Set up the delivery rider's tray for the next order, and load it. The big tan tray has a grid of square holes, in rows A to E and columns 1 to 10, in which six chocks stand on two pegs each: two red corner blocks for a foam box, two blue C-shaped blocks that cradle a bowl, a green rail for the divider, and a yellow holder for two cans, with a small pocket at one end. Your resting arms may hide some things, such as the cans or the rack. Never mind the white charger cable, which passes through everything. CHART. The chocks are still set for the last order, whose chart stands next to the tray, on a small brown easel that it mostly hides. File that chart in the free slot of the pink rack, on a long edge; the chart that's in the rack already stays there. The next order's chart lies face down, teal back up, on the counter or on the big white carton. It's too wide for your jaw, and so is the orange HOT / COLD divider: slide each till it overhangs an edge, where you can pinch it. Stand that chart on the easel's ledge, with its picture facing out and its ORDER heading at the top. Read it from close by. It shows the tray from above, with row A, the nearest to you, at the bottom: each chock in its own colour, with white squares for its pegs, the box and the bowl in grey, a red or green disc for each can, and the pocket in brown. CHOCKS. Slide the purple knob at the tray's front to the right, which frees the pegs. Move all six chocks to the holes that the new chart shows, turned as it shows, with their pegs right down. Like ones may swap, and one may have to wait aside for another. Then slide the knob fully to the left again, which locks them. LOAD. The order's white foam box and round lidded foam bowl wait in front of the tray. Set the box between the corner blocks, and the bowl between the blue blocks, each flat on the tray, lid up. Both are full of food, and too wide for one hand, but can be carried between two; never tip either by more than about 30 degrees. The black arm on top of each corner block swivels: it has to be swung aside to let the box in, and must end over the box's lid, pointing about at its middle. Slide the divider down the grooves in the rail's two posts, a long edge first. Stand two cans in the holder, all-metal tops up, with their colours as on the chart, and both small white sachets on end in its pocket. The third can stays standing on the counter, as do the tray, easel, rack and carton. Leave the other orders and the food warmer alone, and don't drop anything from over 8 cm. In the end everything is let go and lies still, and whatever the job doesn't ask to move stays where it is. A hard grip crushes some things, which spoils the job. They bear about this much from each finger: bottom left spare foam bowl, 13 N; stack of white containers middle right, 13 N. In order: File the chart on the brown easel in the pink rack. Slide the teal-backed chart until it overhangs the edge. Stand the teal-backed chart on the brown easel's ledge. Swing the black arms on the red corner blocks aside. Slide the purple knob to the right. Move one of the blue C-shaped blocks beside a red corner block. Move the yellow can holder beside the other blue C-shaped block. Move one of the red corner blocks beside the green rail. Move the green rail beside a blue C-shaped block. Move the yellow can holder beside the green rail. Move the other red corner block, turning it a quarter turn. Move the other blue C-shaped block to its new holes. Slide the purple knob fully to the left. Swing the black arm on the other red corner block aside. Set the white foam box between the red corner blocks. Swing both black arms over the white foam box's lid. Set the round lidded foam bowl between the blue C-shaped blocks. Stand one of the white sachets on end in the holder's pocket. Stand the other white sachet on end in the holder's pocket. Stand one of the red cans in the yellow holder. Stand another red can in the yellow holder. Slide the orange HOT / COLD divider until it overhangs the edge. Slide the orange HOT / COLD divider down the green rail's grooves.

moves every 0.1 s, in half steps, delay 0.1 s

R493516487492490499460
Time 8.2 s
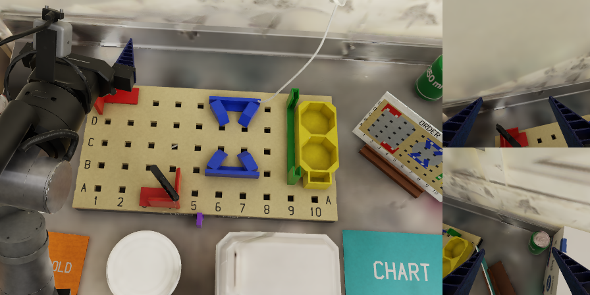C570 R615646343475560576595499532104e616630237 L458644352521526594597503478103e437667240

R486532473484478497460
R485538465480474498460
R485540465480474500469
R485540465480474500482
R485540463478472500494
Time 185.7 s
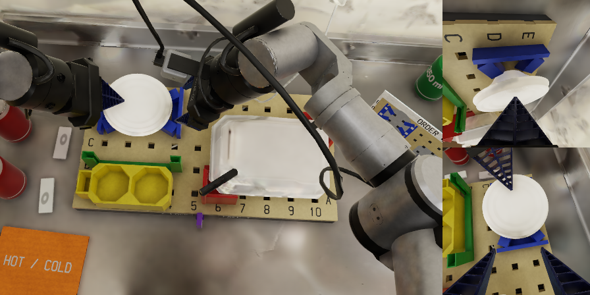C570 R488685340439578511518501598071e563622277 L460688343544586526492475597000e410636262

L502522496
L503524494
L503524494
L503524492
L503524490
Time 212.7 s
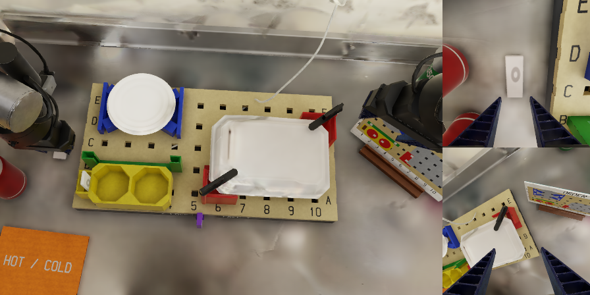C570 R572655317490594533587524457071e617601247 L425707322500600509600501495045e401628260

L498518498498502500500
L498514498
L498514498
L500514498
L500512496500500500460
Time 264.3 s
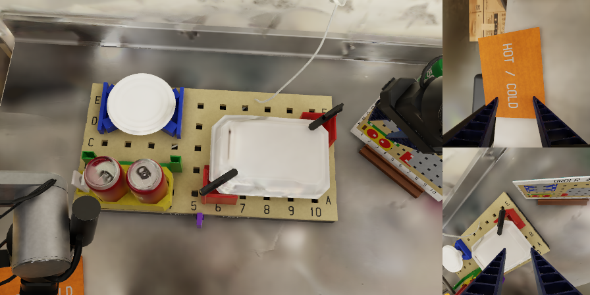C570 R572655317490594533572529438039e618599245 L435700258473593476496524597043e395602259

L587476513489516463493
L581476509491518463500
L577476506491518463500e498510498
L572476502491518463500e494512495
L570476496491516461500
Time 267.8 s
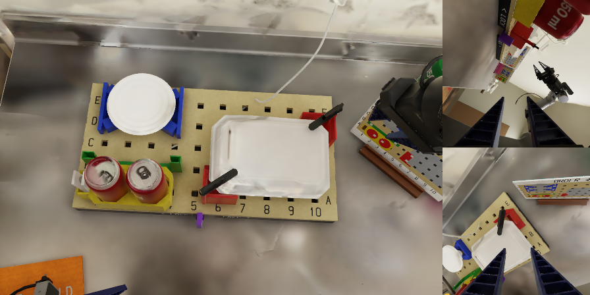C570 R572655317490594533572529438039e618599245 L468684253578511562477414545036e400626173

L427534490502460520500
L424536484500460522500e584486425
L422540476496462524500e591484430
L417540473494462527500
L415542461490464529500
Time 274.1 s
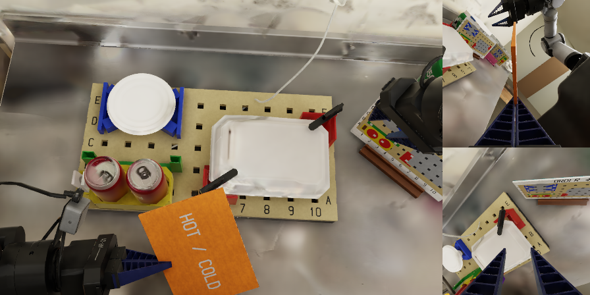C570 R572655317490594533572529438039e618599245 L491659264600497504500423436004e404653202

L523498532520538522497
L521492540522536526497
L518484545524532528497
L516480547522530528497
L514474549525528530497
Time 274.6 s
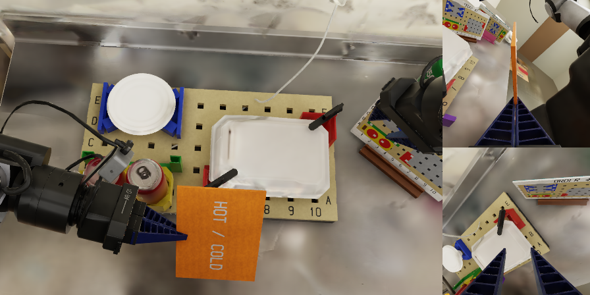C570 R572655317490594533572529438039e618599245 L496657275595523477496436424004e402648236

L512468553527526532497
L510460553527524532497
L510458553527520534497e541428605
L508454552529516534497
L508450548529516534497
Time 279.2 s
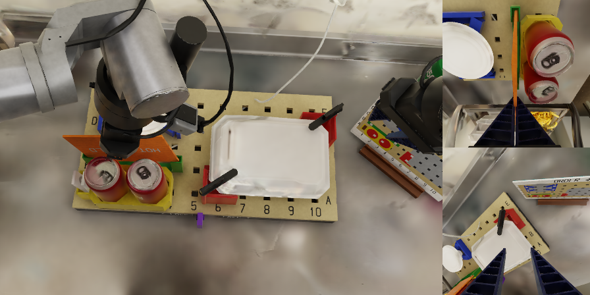C570 R572655317490594533572529438039e618599245 L462668314475597501497501400004e429586280

L526526494500502494497
L500500500500500500497
L500500500
L504488504
L502494502
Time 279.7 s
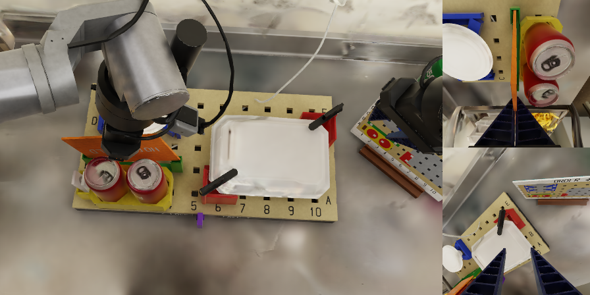C570 R572655317490594533572529438039e618599245 L463668313476597501497500400004e430586280

L500496502
hold
hold
L500482502
L500466502
L500460502502498500497
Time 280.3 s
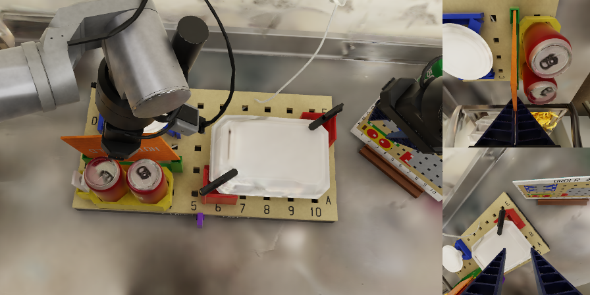C570 R572655317490594533572529438039e618599245 L463664313475597501497500400004e431584280

L502462502502498502497
L506474502503500508497
L510486501503500514497e542478503
L510494501501500516497e548478504
L506492503501500516497
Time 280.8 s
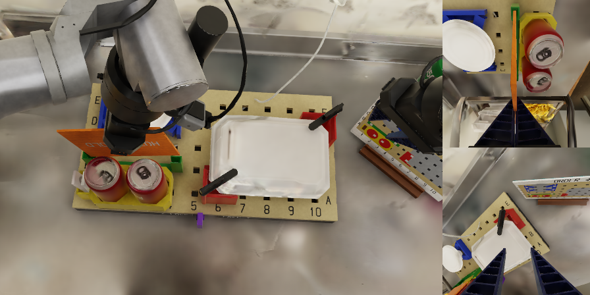C570 R572655317490594533572529438039e618599245 L464658313468595502497501400004e436581280

L506494502501500518497
L508494499501500518497
L508494501503500516497
L506492503503500516497
L504496502501500510497e530492498
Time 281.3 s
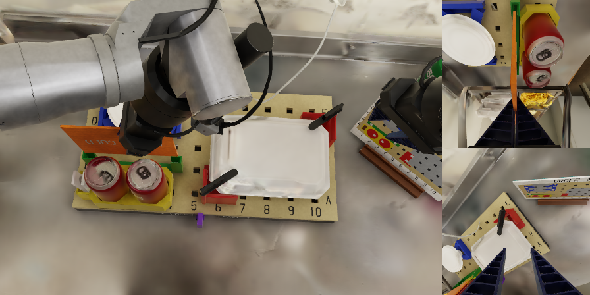C570 R572655317490594533572529438039e618599245 L467657313454589503497502400004e446580281

Le512490497
L496498504
hold
hold
L500508500
L500516500
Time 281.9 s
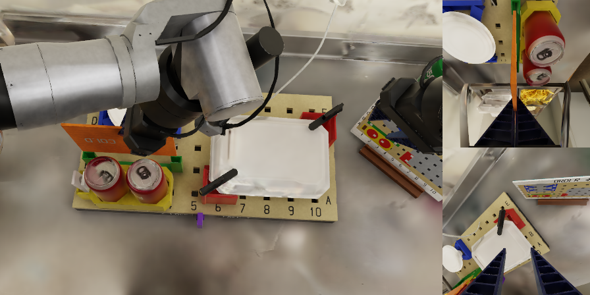C570 R572655317490594533572529438039e618599245 L467657313453588503497502400004e450579281

L500520498
L500520498
L500520498
L498520498
L498526498
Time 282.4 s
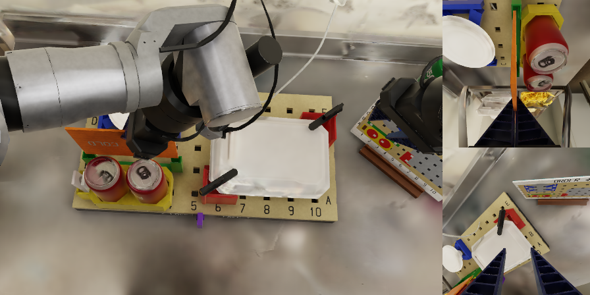C570 R572655317490594533572529438039e618599245 L467662313453588503497502400004e450582281

L498532498
L498536498
L500534498
L500530498
L498518500
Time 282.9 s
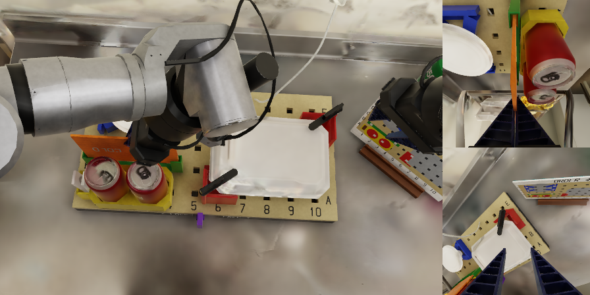C570 R572655317490594533572529438039e618599245 L467669313453588503497502400004e451585282

L498516500
L498516502
L498518500
L498516500
L500516500
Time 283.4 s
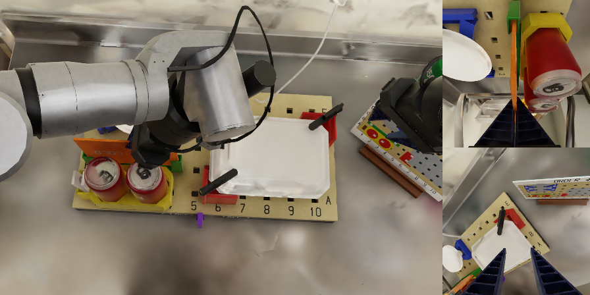C570 R572655317490594533572529438039e618599245 L467673313453588503497502400004e451587283

L500516500
L498510500
L498504500
hold
hold
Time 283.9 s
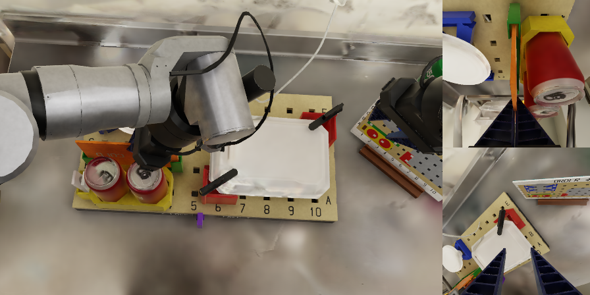C570 R572655317490594533572529438039e618599245 L467675313453588503497502400004e451588283

L498502502500500500519
L498502502500500500519
L498500500500500500514
hold
hold
hold
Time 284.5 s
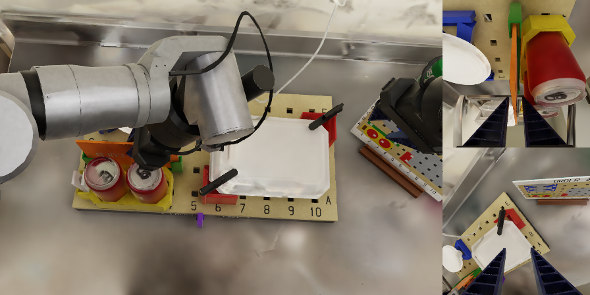C570 R572655317490594533572529438039e618599245 L467675313453588503497502400022e452587283

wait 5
L512478499
L522458498
L528428500
L524410500
L516418503
L506434502
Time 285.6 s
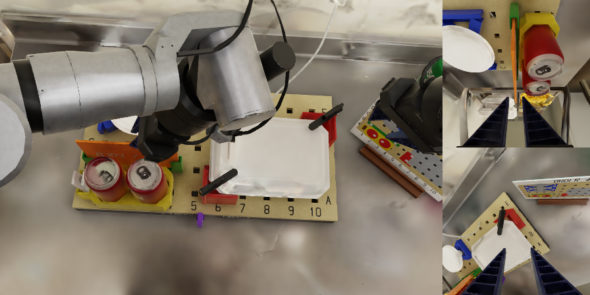C570 R572655317490594533572529438039e618599245 L471658313453588503497502400022e454581281

L502464500
L504488502
hold
hold
hold
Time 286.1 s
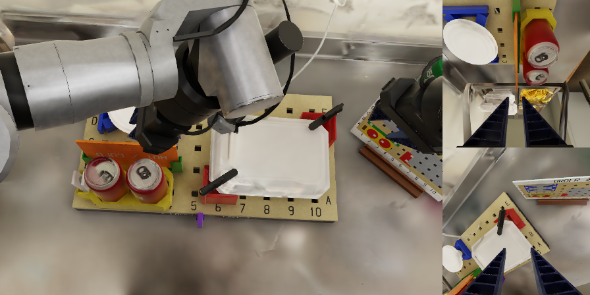C570 R572655317490594533572529438039e618599245 L471654313453588503497502400022e454578280

hold
hold
hold
hold
hold
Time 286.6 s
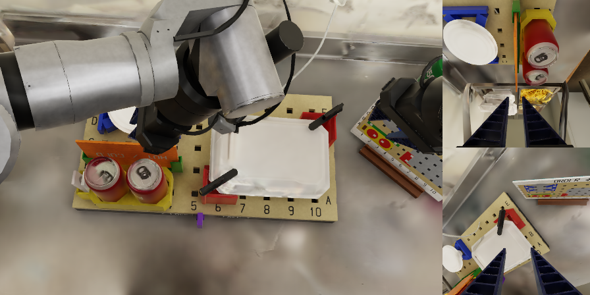C570 R572655317490594533572529438039e618599245 L471654313453588503497502400022e454578280

hold
hold
hold
hold
hold
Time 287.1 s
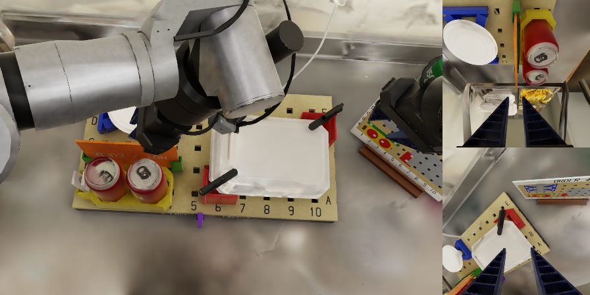C570 R572655317490594533572529438039e618599245 L471654313453588503497502400022e454578280

done
